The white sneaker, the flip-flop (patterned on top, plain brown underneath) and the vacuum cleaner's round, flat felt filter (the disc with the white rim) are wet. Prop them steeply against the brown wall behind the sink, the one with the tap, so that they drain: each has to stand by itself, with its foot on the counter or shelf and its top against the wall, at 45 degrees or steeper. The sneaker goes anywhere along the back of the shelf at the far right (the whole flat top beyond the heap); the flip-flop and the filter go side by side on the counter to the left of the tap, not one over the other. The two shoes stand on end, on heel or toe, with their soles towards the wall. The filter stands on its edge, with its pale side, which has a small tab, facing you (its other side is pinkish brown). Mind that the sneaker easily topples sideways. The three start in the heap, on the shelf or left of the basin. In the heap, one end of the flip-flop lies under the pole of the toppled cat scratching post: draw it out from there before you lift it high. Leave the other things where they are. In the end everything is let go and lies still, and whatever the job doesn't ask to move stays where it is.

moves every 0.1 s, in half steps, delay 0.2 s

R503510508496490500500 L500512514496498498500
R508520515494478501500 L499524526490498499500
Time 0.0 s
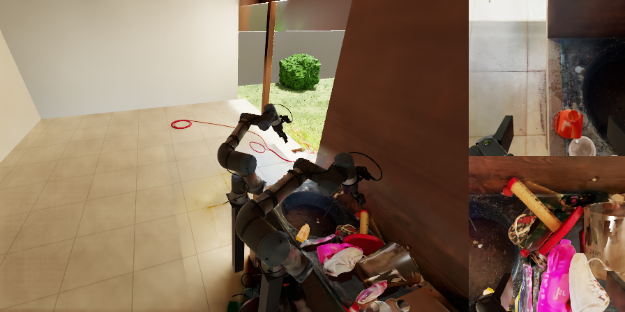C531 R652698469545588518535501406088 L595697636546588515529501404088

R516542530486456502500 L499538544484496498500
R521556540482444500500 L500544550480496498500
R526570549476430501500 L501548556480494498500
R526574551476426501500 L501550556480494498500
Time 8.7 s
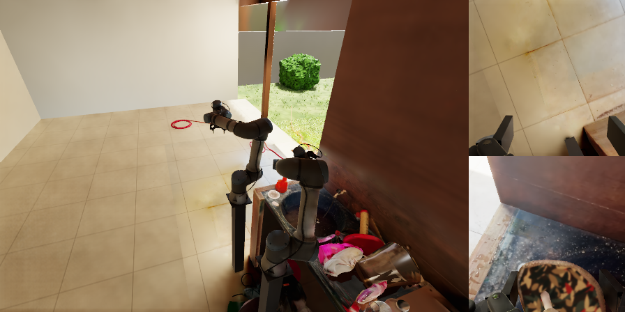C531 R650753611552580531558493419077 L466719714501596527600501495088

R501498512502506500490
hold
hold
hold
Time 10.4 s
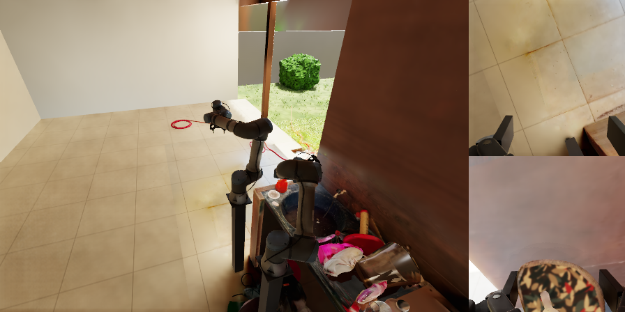C531 R677764637577549540532524408077 L466719714501596527600501494088

R519528506
R519528506
R512518503
R506508501
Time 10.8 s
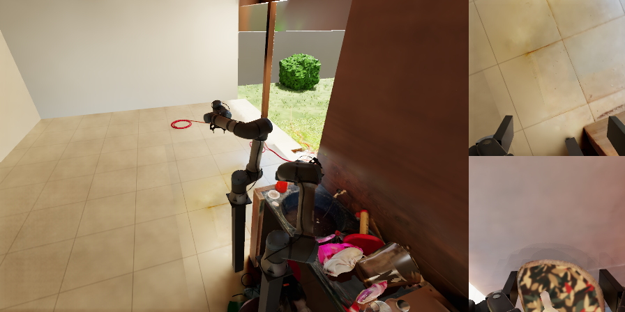C531 R681770639578548540531525408077 L466719714501596527600501494088

hold
hold
R500500500500500500514
R500500500500500500511
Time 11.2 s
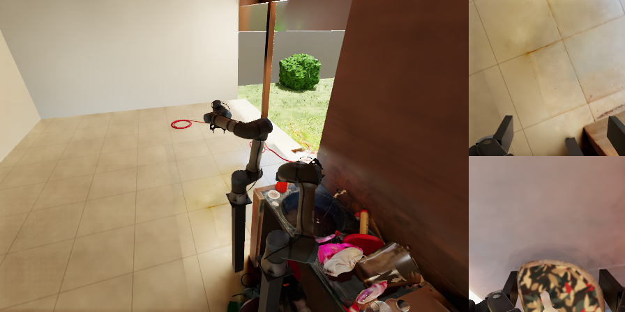C531 R683772639578548540531525408077 L466719714501596527600501494088

R500500500500500500511
R500500500500500500507
hold
hold
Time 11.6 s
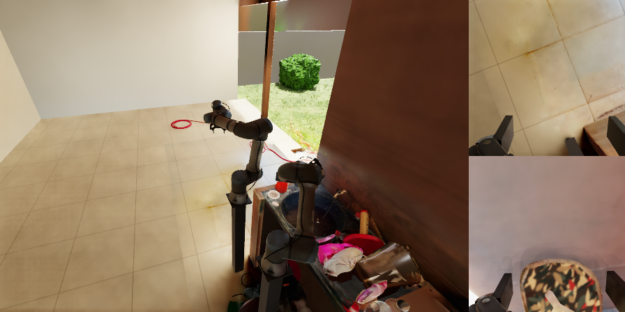C531 R683772639578548540531525408087 L466719714501596527600501494088

R485490492
R472478485
R446460468500502504500
R435452459501506510500
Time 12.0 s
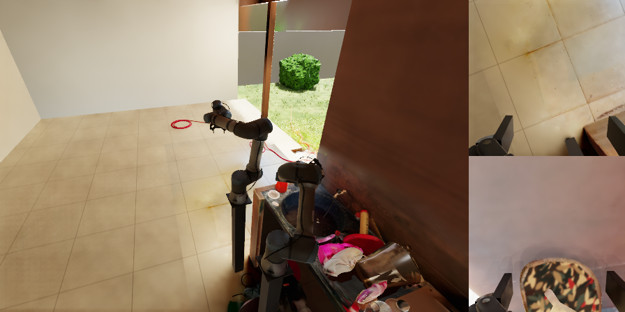C531 R680771638578548540531525408087 L466719714501596527600501494088

R412448436504520530500
R402452419506532548500
R390452402508540564500
R390454402506540566500
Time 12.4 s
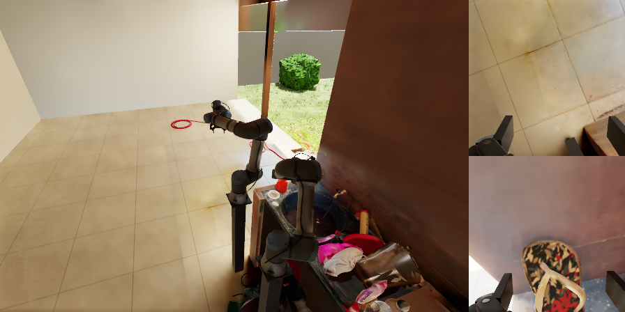C531 R669764630575557534521529407087 L466719714501596527600501494088

R384458403508544566500
R380464406508548564500
R373478412511558561500
R369488419511564557500
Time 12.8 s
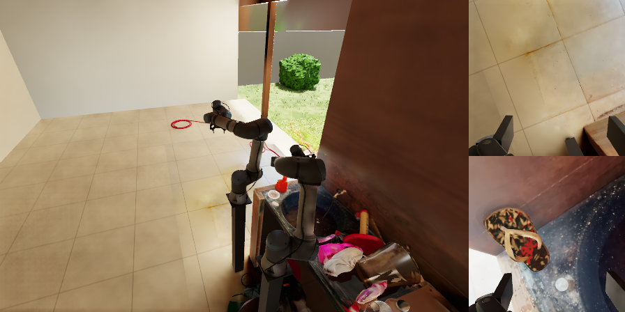C531 R648756612553582520482534408087 L466719714501596527600501494088

R363504432512572551500
R362516438512576547500
R361530450511580541500
R364538456508584537500
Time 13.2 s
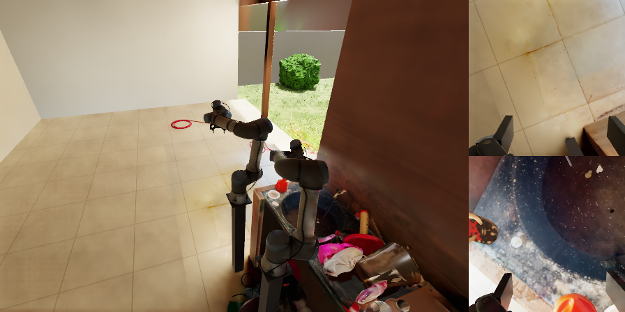C531 R621755597524597509431524432087 L466719714501596527600501494088

R365544462508584533500
R365546462508586533500
R380562476507572527500
R396580490505562524500
